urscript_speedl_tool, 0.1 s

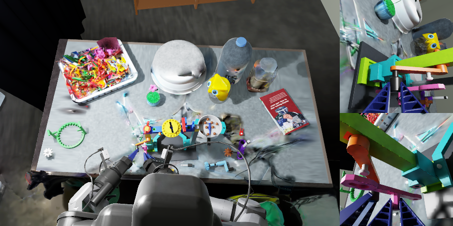R -87 1209 324, -48 43 77, 71 70 4, 12. L -135 1197 334, 50 32 81, 50 -87 4, 16. Camera 1326, 2 91 40, 100 -2 0

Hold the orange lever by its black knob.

speedl(in_tool([0.007, 0.000, 0.012, 0.00, 0.00, 0.00]), a=5) # right
rq_move(255) # right
speedl(in_tool([0.000, 0.000, 0.000, 0.00, 0.00, 0.00]), a=5) # left
rq_move(238) # left
